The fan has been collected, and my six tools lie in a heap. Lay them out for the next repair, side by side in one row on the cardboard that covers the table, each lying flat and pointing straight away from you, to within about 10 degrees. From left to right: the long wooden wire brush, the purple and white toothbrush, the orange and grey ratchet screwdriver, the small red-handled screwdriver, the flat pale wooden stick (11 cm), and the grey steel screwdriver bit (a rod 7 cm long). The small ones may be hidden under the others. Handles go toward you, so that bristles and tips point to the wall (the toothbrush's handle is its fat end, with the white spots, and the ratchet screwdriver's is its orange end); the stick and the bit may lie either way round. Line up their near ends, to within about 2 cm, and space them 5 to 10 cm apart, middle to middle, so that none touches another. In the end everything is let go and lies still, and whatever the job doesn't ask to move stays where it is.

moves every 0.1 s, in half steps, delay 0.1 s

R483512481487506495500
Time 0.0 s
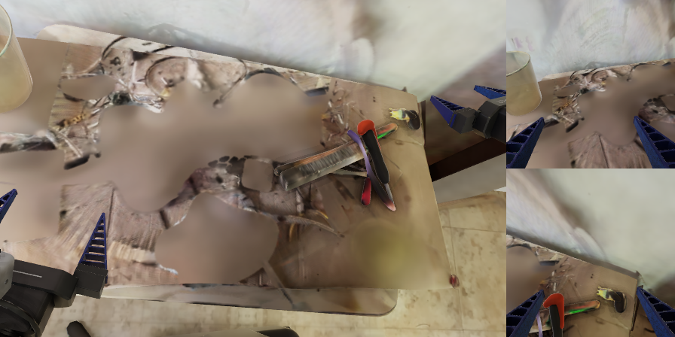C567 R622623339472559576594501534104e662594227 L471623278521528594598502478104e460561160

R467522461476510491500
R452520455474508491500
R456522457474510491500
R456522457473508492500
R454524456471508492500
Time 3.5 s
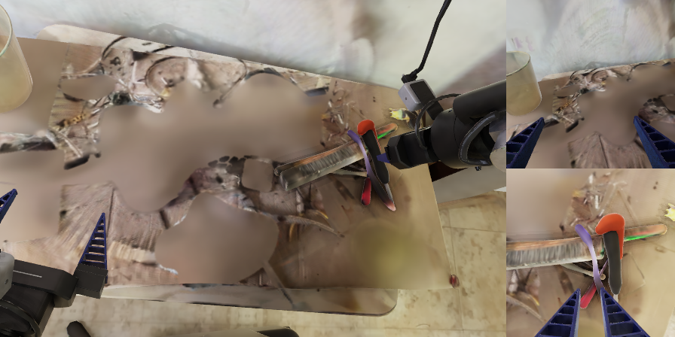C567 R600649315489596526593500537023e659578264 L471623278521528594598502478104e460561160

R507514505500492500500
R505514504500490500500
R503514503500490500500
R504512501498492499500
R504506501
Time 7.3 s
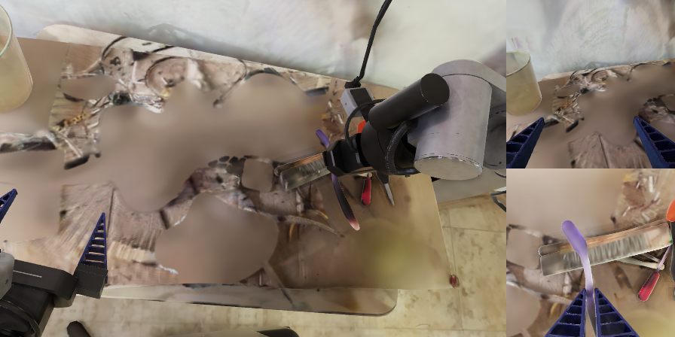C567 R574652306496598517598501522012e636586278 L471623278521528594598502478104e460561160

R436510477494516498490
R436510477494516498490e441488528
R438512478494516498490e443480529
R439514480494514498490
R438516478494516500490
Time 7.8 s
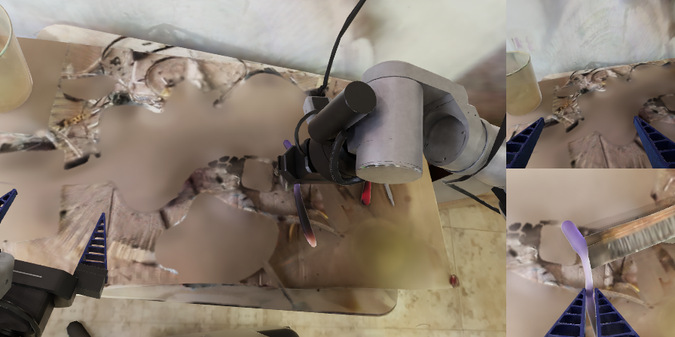C567 R557655299499599511600501507012e620586283 L471623278521528594598502478104e460561160

R440518479494516498490
R440520479494516498490e439488510
R443520480494516500490e445482512
R470512494498508499490
R483524494498506499490
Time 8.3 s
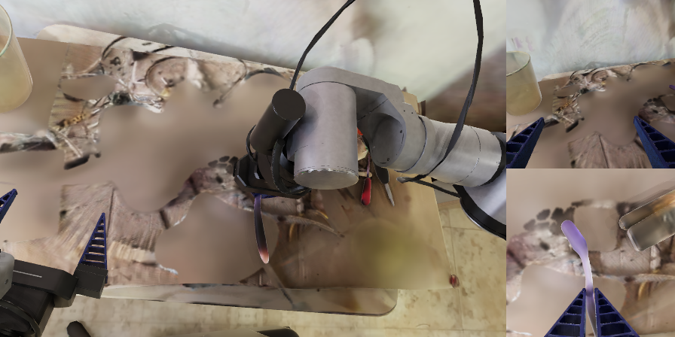C567 R542659294500600506600501493012e605586284 L471623278521528594598502478104e460561160

R484534497498508499490
R486534493498506499490e480496502
R489528496498504499490e485490505
R494520500501502498490
R494518498501504498490
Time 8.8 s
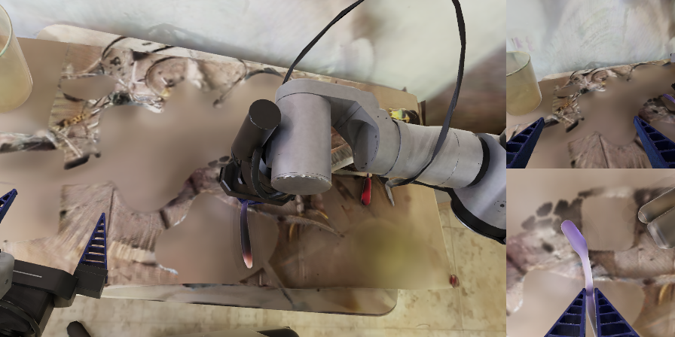C567 R538666292500600504599501488012e601587284 L471623278521528594598502478104e460561160

R494512500
R498512499
R500514500
R502516501
R502514501e499494504
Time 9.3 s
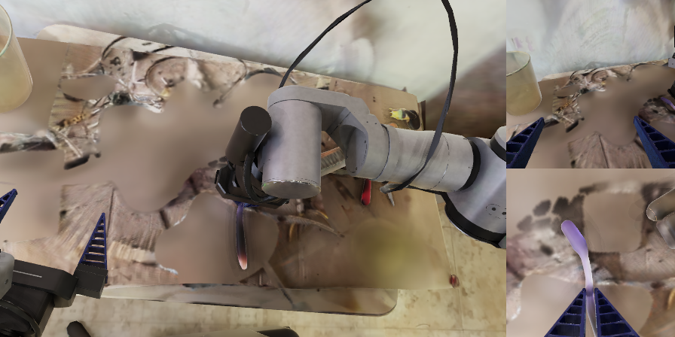C567 R537669292500600504599500486012e600587283 L471623278521528594598502478104e460561160

R502510501500500500518e498490506
R502504505500500500518
R501502503500500500514
hold
hold
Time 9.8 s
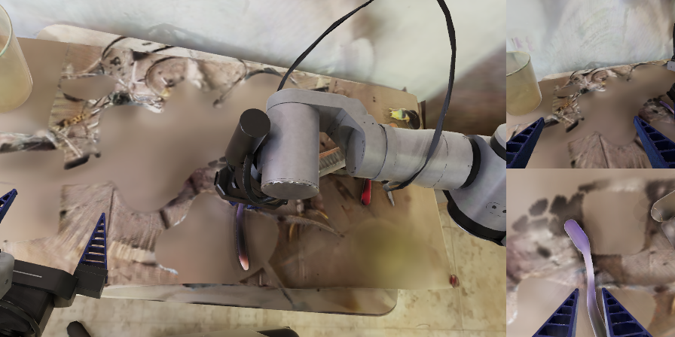C567 R537671292500600503599500486028e600586284 L471623278521528594598502478104e460561160

hold
R501474503
R501448503
R527430514502492501500
R560424523502482501500
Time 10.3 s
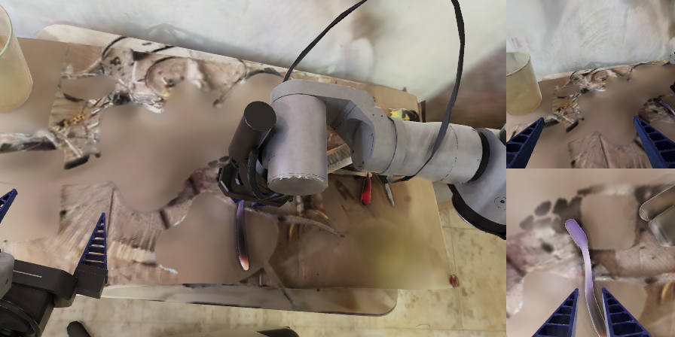C567 R538666292501600503599500486028e600585285 L471623278521528594598502478104e460561160

R569446527502482501500
R560468523502486501500
R561478520502488501500
R542486513502492501500
R542490513500490500505
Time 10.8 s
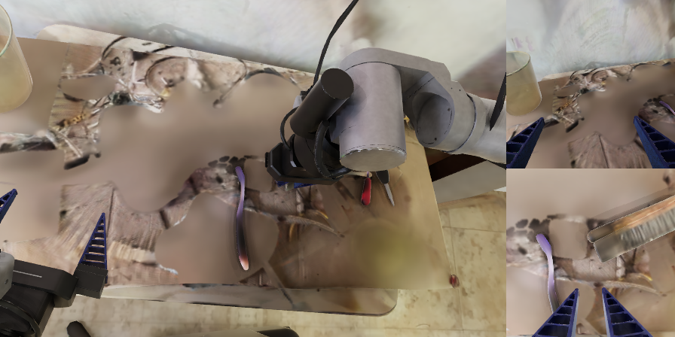C567 R555654299500600506600500501028e618577289 L471623278521528594598502478104e460561160

R555488518500488500505e551476499
R566488523502490501500e561472496
R544492514500490500500
R544496514500490500500
R555494518500488500500
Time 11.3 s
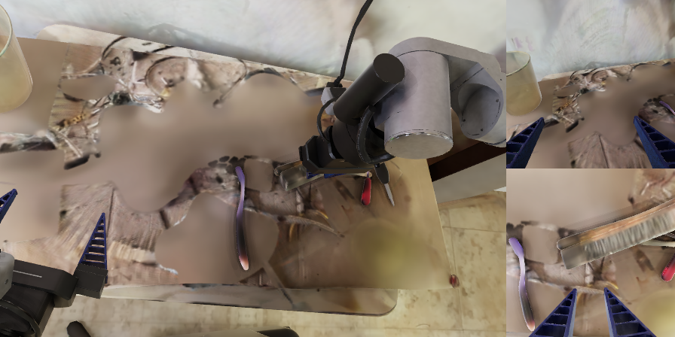C567 R567652303500600506599500510032e628572288 L471623278521528594598502478104e460561160

R569492522500490500500
R541494515501494503500
R543498515502492501500
R555498519502488501500
R569498522500490500500
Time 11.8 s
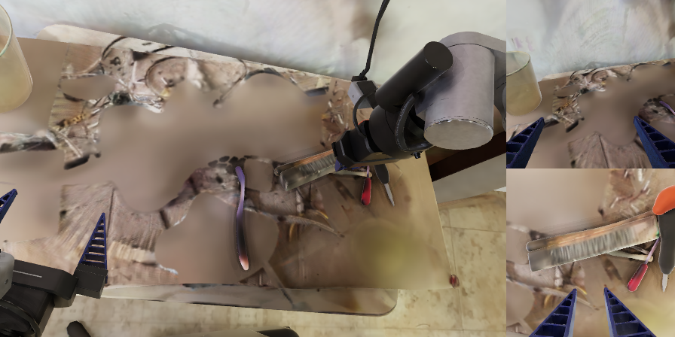C567 R582650308499600507598500522032e641568284 L471623278521528594598502478104e460561160

R542498513500492500500
R543502515502492501500
R557504520501488503500
R567504522500492500500e535498472
R545502516500494500500e522504480
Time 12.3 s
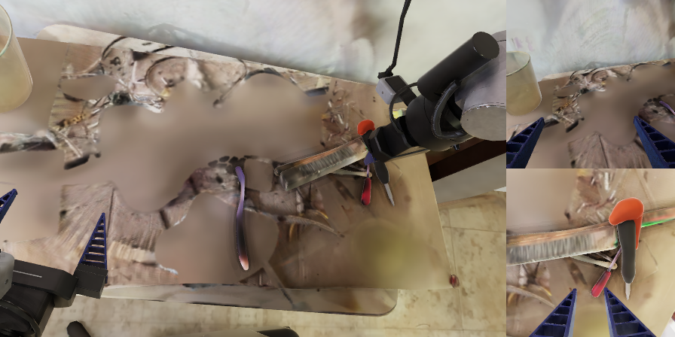C567 R595651312498600508595500531032e650564279 L471623278521528594598502478104e460561160

R534510512500494500500
R531514513502494501500
R530514511500496500500
R525512507500496500500
R520510505
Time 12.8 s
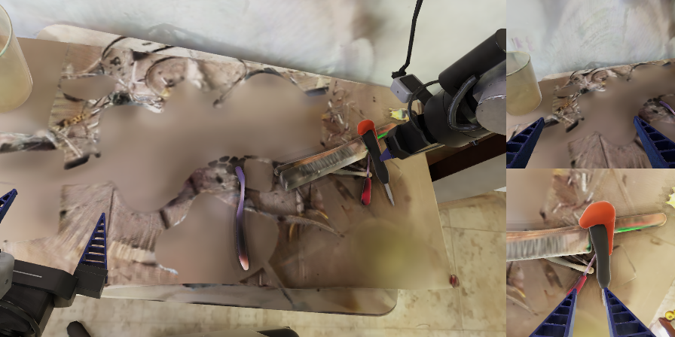C567 R606653316497600508593500538032e654565275 L471623278521528594598502478104e460561160

R516508503500498500500
R513506505
R514508503500498500500
R514508503
R514508503500498500500
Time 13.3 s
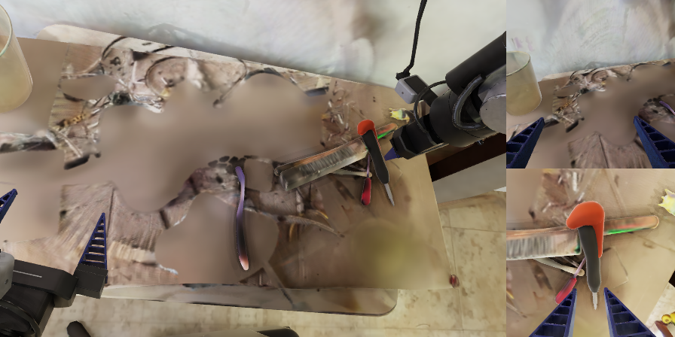C567 R609655318496600509592500540032e656565274 L471623278521528594598502478104e460561160

R510506501
R505502498
hold
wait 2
R501528498
R500552500
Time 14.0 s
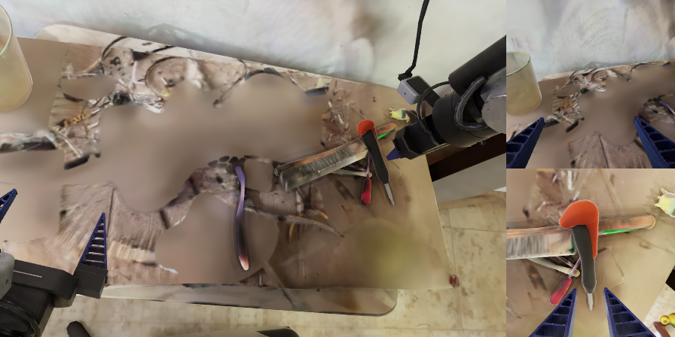C567 R611656318496600509591500541032e656565273 L471623278521528594598502478104e460561160

R501554496
R503542499
R502532501
R502524501
R500512500498500499467
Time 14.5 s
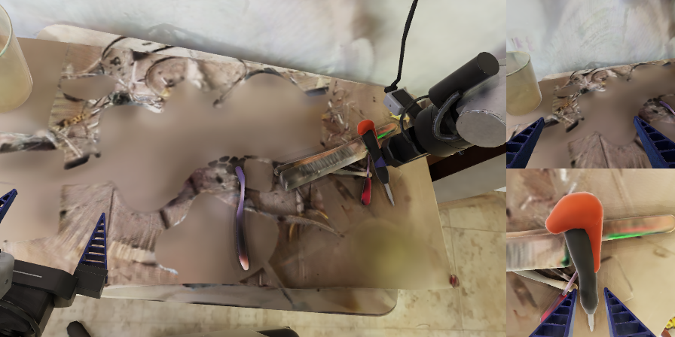C567 R611667318496600509591500540032e654570273 L471623278521528594598502478104e460561160

R500504500498500499467
R500502500500500500477
R500502500500500500477
R500500500500500500477
R502486501
R502472501
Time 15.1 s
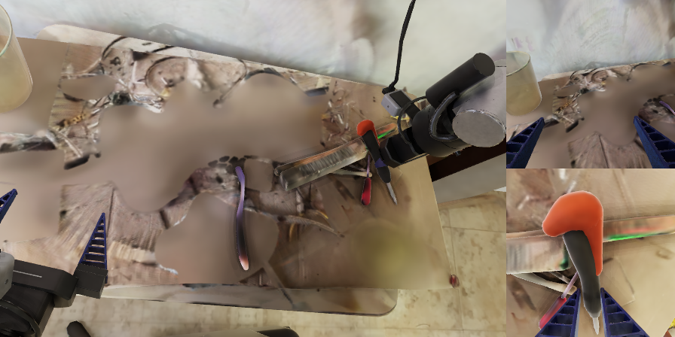C567 R611668318496600508591500540024e654570274 L471623278521528594598502478104e460561160

R499430504
R495398507
R494430511
R495478507
hold
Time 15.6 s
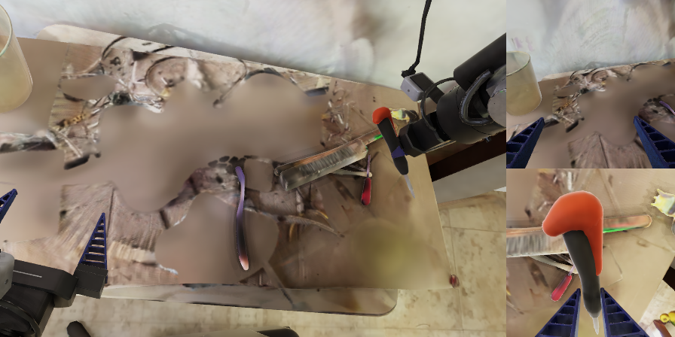C567 R611653318496600508592500540024e656564274 L471623278521528594598502478104e460561160

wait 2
R489490494500484500490
R480482491498466499490
R472484490498462499490
R471490487499464497490
R467496484499462497490
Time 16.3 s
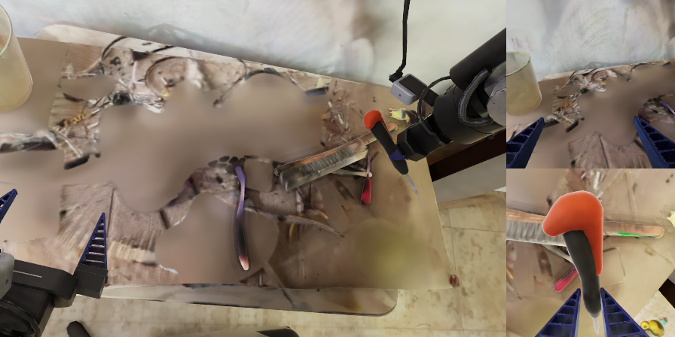C567 R607651316496600506580500560024e655563275 L471623278521528594598502478104e460561160

R469496487500462500490
R469496487500462500490
R471498485499462497490
R469500487499462497490
R469500487501462498490
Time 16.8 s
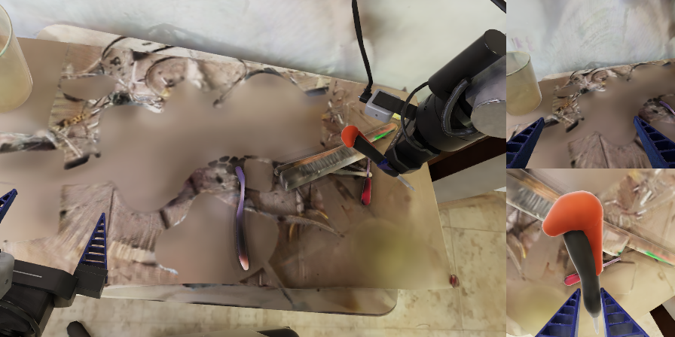C567 R599650311496600502554500584024e651564278 L471623278521528594598502478104e460561160

R469498487501462498490
R469500485499462497490
R471500487501464498490e481516510
R471502487501464498490e482516508
R467502484500462500490
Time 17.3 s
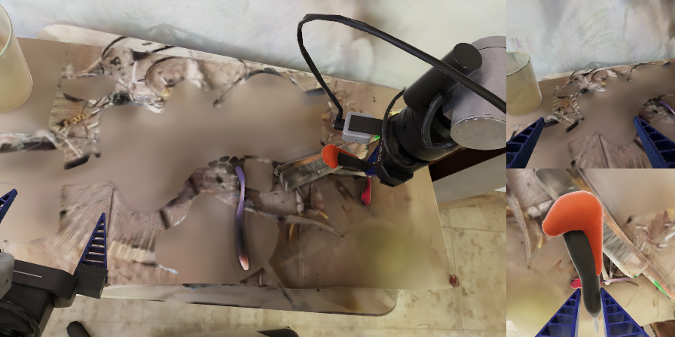C567 R592651307497600501522500597024e647566281 L471623278521528594598502478104e460561160

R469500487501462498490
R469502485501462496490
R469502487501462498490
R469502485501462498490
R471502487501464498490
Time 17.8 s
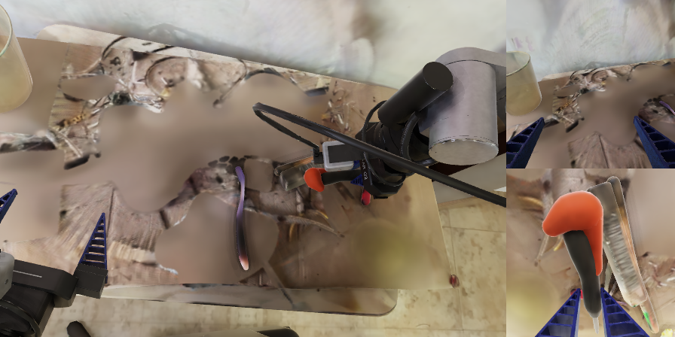C567 R584652303499600500487500599024e641568284 L471623278521528594598502478104e460561160

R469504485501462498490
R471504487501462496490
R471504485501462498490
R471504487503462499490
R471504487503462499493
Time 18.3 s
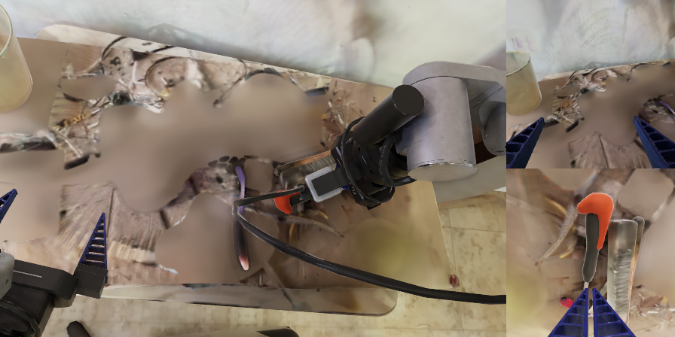C567 R576653299501600500454500589004e635569287 L471623278521528594598502478104e460561160

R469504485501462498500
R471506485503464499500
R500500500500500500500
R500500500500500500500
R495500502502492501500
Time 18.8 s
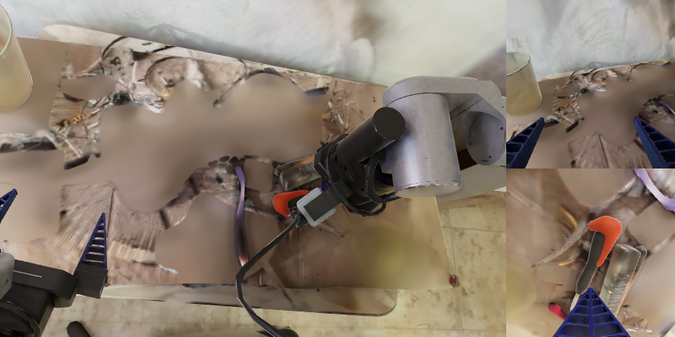C567 R572654297502600501436500577000e630569288 L471623278521528594598502478104e460561160

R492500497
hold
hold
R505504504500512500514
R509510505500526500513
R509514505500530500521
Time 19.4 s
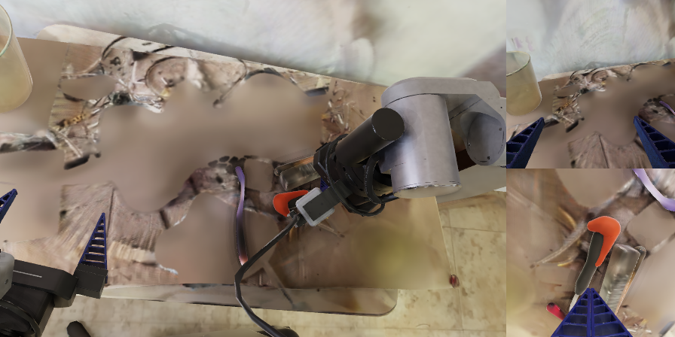C567 R571654297501600501436500577003e630569288 L471623278521528594598502478104e460561160

R507514505499530502514
R508512503499528502518
R507510505500524500512
R505508504500518500507
R503510503501520503500
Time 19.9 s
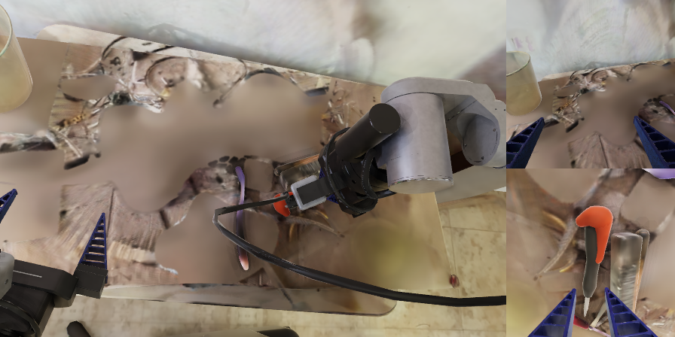C567 R574658298501600500460500591034e631572287 L471623278521528594598502478104e460561160

R503512503501524503500
R503508503500518500500
R501504503500508500500
hold
hold
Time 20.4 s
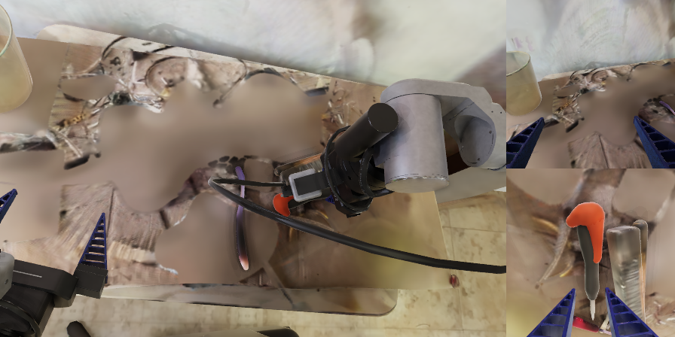C567 R574660298500600500472500596035e632574286 L471623278521528594598502478104e460561160

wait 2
R495526502
R491552501
R498554495
R503544497
R503532499
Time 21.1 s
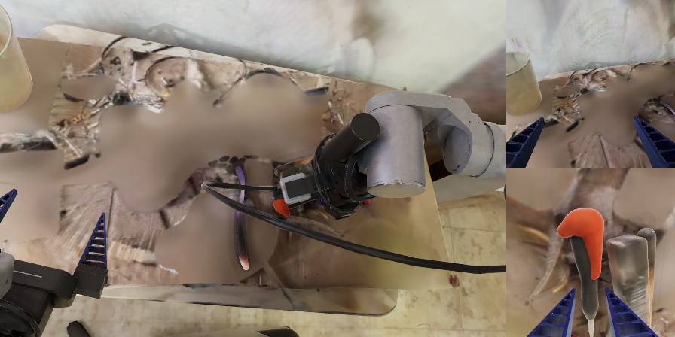C567 R573668299500600501473499596035e630578285 L471623278521528594598502478104e460561160

R501524496
R501512498500500500465
R501506496500500500465
R501502498500500500477
R501502498498500499477
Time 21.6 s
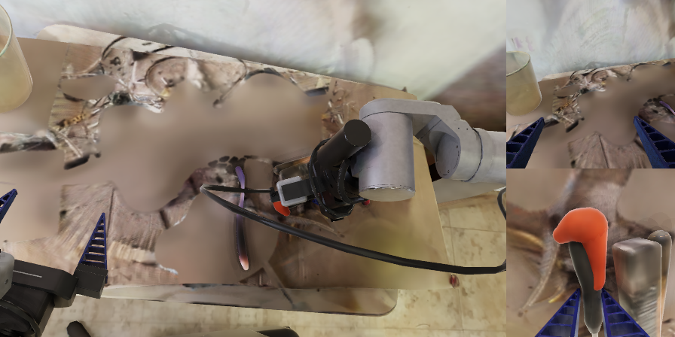C567 R573672298500600501473499596024e629580284 L471623278521528594598502478104e460561160

R501502498498500499477
R501486498
R501472498
R497432501
R497400501
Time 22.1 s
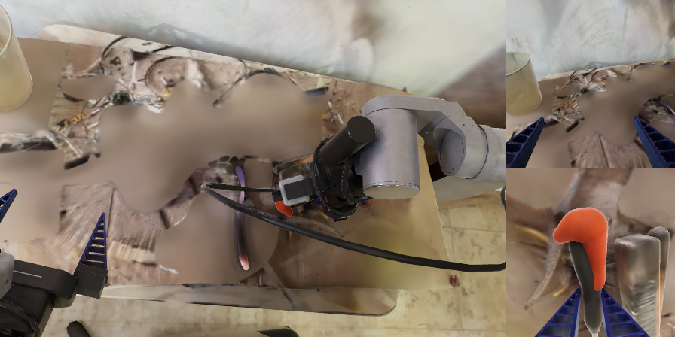C567 R574668298501600499473501596024e630578285 L471623278521528594598502478104e460561160

R494432506
R494478504e503498499
Re501508496
R496498499
hold
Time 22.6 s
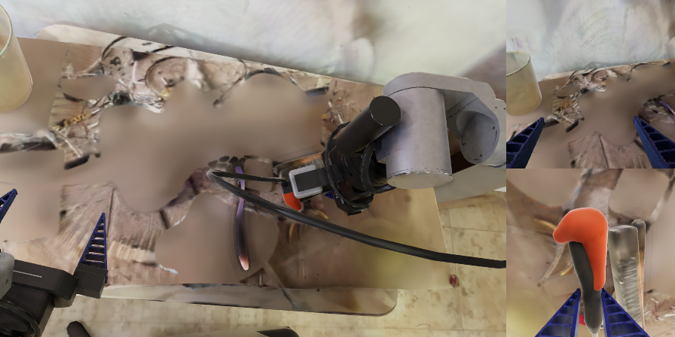C567 R574657298500600500473500596024e632574286 L471623278521528594598502478104e460561160

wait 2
R491492495502482501490
R484486490500466500490
R481492487500462500490
R479498486500464500490
R476502483500462500490
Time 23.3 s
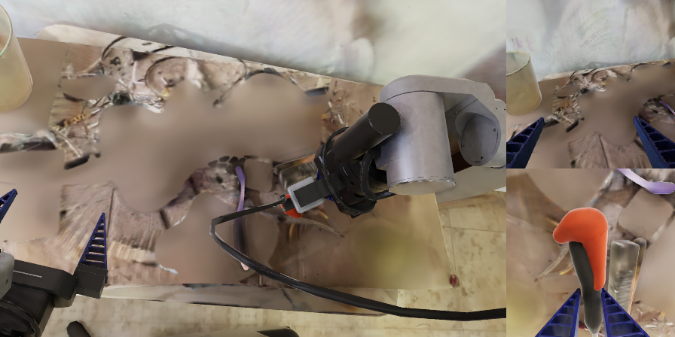C567 R570655296500600500452500588024e630573287 L471623278521528594598502478104e460561160

R476504485500462500490
R478506486500462500490
R478506486500462500490
R478508484500464500490
R478508486500464500490
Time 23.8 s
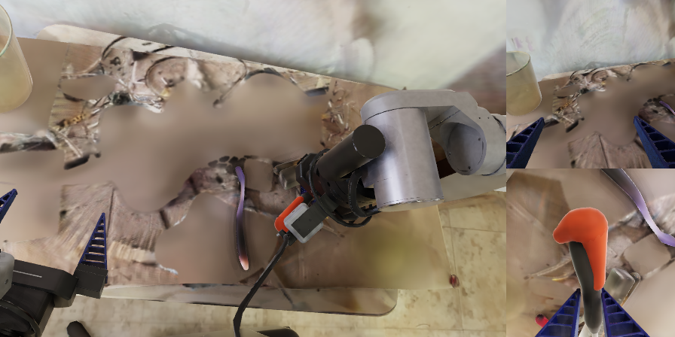C567 R564656292499600500424500565024e625572289 L471623278521528594598502478104e460561160

R478508486500462500490
R479510486500462500490
R481512487501462498490
R479512486501464498490
R479512488500464500490e473476511
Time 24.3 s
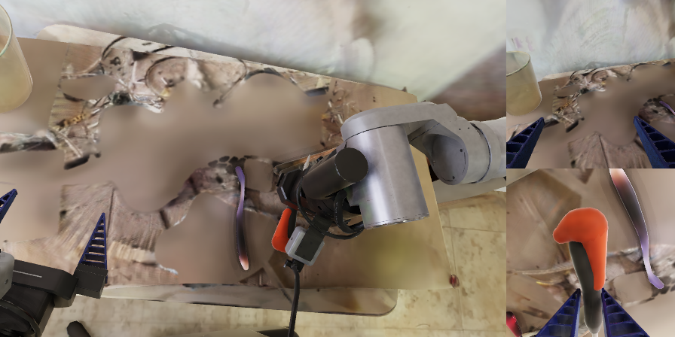C567 R558658288500600500406500534024e619571290 L471623278521528594598502478104e460561160

R481514489500462500490e469458516
R486516491501462498490
R487518489501464498490
R497524503503472497490
R506530508503484497490e442450501
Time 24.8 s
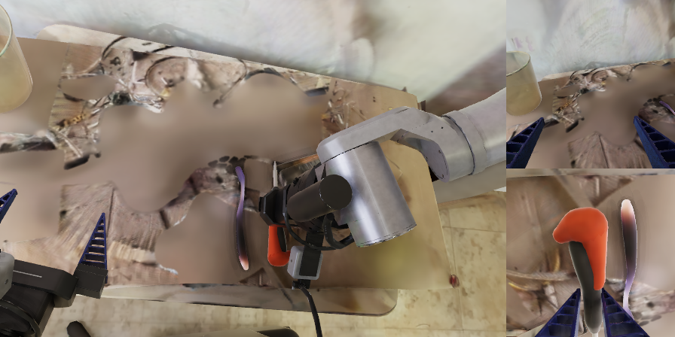C567 R551662284498600498400498501024e607556294 L471623278521528594598502478104e460561160

R509530510503490497490
R505524504501492498490
R501518504
R504510506503498499490e490500499
R503512503
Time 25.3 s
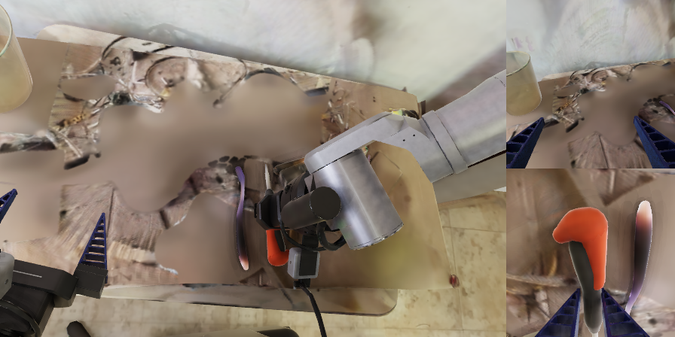C567 R552668285499600500400499493024e597549294 L471623278521528594598502478104e460561160

R503514499
R502516501
R504516501
R504510501500500500518
R502506501500500500518
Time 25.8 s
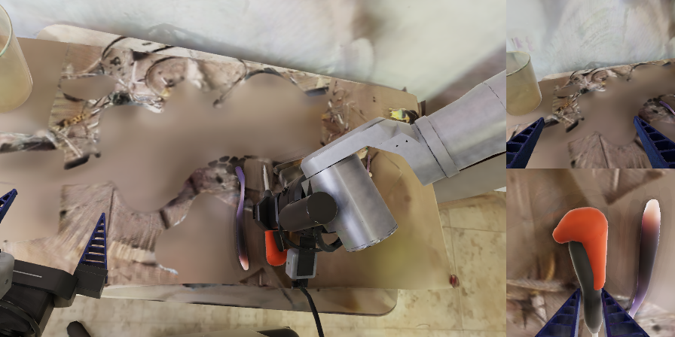C567 R552671285499600500400499492025e596551294 L471623278521528594598502478104e460561160

R501504503500500500514
R502504501
R503502499
R504502499
hold
hold
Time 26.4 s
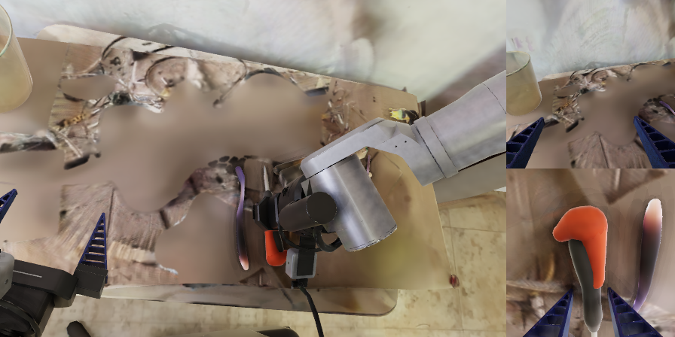C567 R552672285499600500400499492040e596551294 L471623278521528594598502478104e460561160

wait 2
R500466500
R500430500
R502430513500514500505
R513448522501530498505e532472501
R525466532501536496507
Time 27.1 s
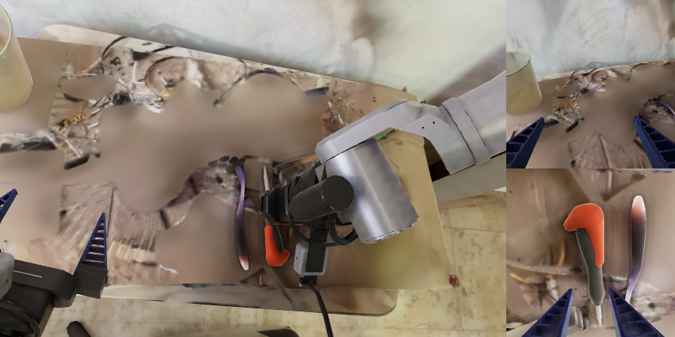C567 R554661287500600500400500500043e599543294 L471623278521528594598502478104e460561160

R527474533499534497505
R531480539499534496507e552516504
R531482543499536496505e554526504
R532490537497536497507
R532490541499536496505
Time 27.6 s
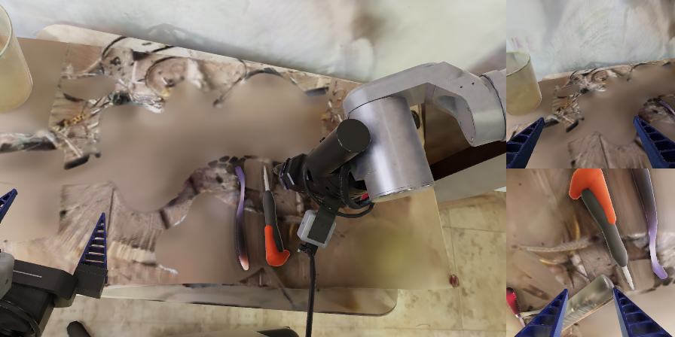C567 R563655296505600498405505532052e611544294 L471623278521528594598502478104e460561160

R534490542498536495507
R534492542498536495505e534526499
R535494544498536495506e532534499
R533498539495536496505
R533498544496536494500
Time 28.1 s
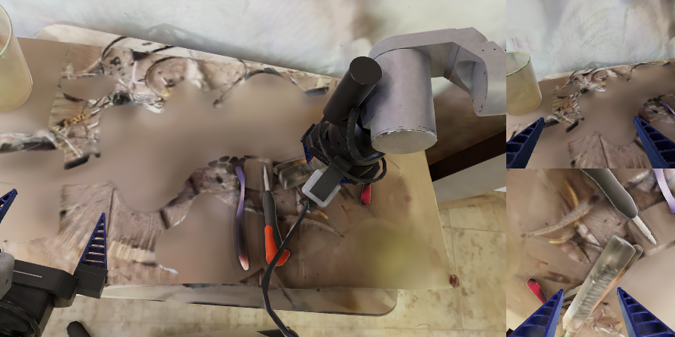C567 R572654306509599493421511561062e618548294 L471623278521528594598502478104e460561160

R533498544494536494500
R518498526497522497500e507520498
R515502522499518497500e507524498
R518504521494522498500
R518504526494522498500
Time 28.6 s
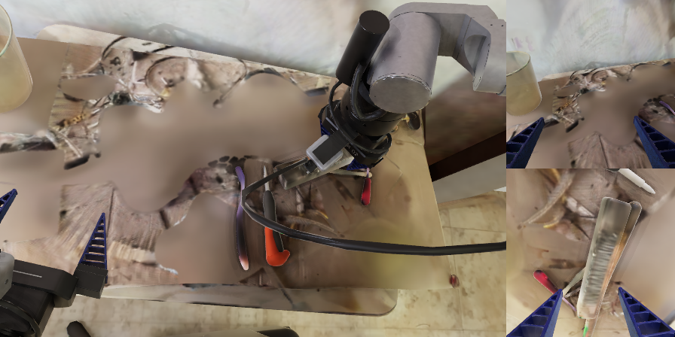C567 R580654314511599487439517577063e619552294 L471623278521528594598502478104e460561160

R509502516498514499500
R505504510498512499500
R506508508496512499500
R507508509498510499500
R506506508498510499500
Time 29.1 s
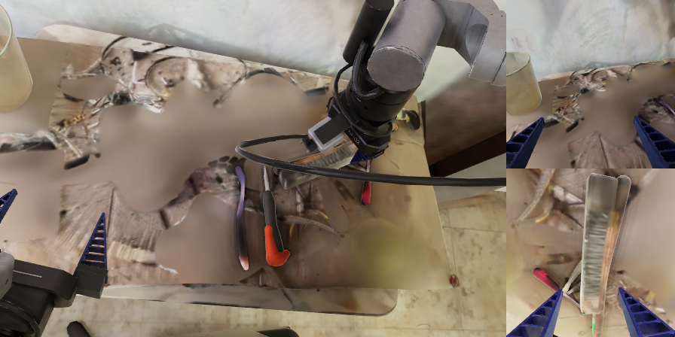C567 R583656318510598483449520584063e618555294 L471623278521528594598502478104e460561160

R504506508498510499500
R504506508498510499500e496522499
R504506508496510499500e496524499
R499504504498506499500
hold
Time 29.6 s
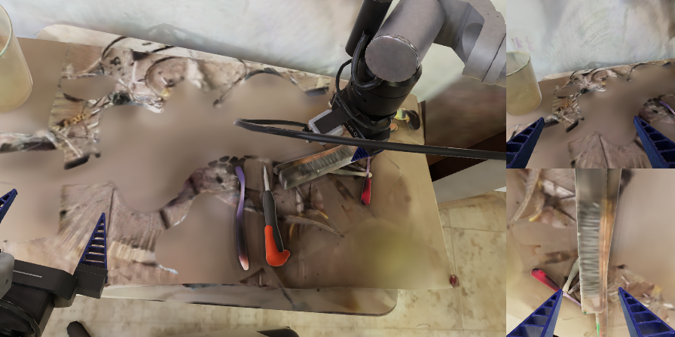C567 R585657320510597480456522587064e618558294 L471623278521528594598502478104e460561160

hold
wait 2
R498524499
R501550498
R504554495
R505544498
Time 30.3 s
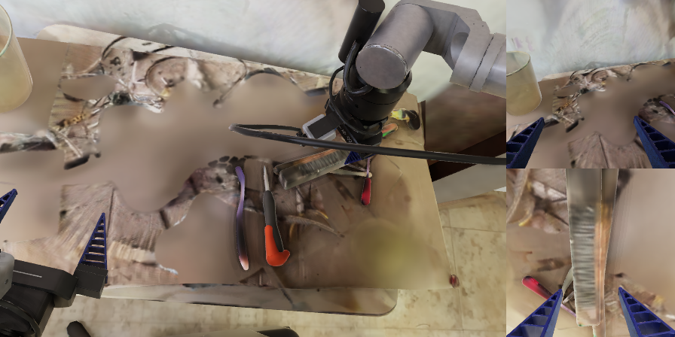C567 R584663320510598480457522587064e616562293 L471623278521528594598502478104e460561160

R502532501
R504524499
R504512499500502500460
R504506499500502500460e503512497
R502502501500500500460
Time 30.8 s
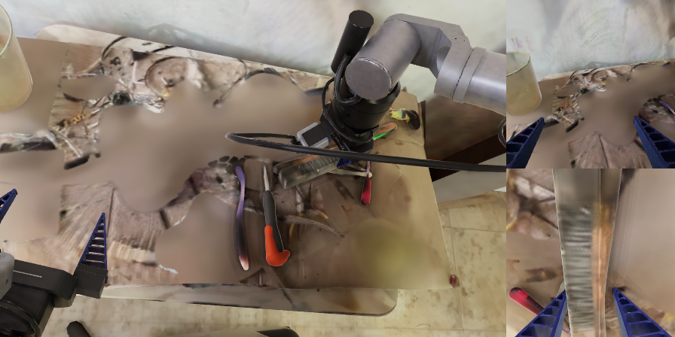C567 R584670319510598480457522588050e614566293 L471623278521528594598502478104e460561160

R502502501500500500460
R502502501500502500460
R502486501
R502472501
R500432500
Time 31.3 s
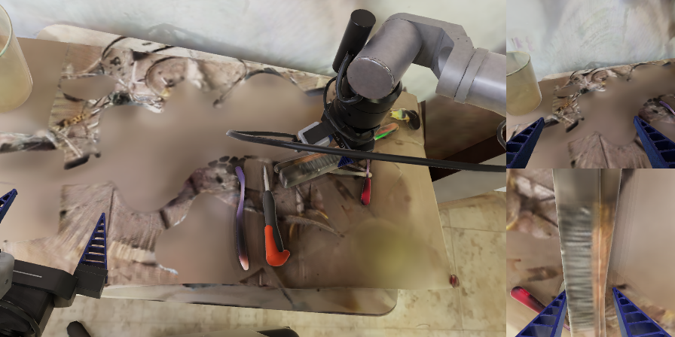C567 R584668319510598480458522588050e615566292 L471623278521528594598502478104e460561160

R497400501
R494432504
R495480502
Re503510499
hold
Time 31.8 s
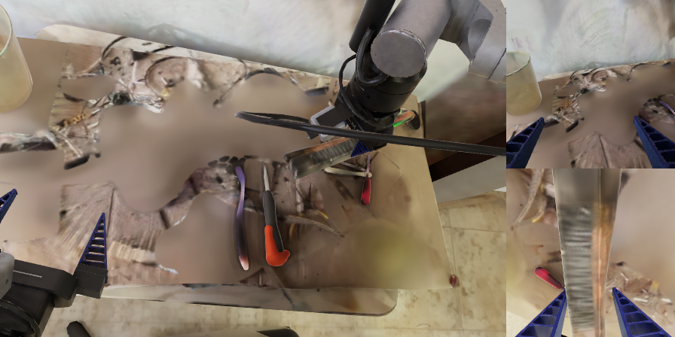C567 R584655320510598480458522588050e619558293 L471623278521528594598502478104e460561160

hold
hold
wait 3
R484490497500516500490
R469480493500532500490
R455482495501536503490
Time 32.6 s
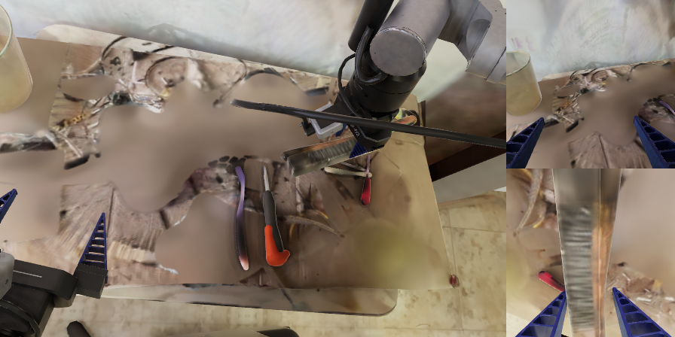C567 R582654319508598479466522591050e619559293 L471623278521528594598502478104e460561160

R453490496502536501490
R451496493502536501490
R451496493502536501490
R451496493501538503490
R450498493501538503490
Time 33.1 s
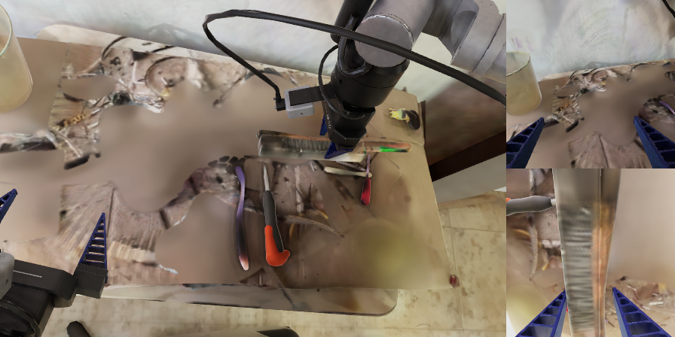C567 R570652317501598479500521598050e613559294 L471623278521528594598502478104e460561160

R451500493502536501490
R451500493502536501490
R451500493502536501490e482518498
R451502493500536500490e482518498
R451504489499536502490
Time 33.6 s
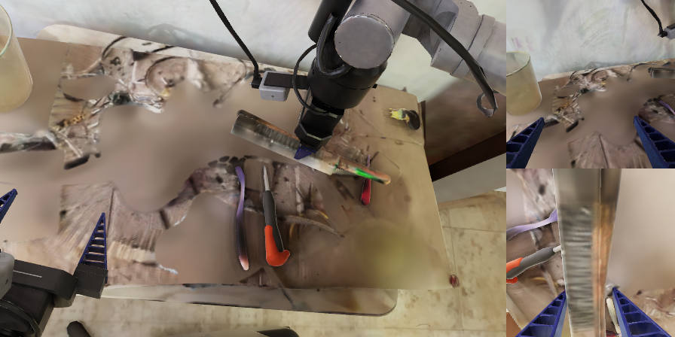C567 R558652315494598482534519592050e608561294 L471623278521528594598502478104e460561160

R454504492502538501490
R452504491502536501490
R451504493502536501490
R453506494500536500490
R453506494501536498490
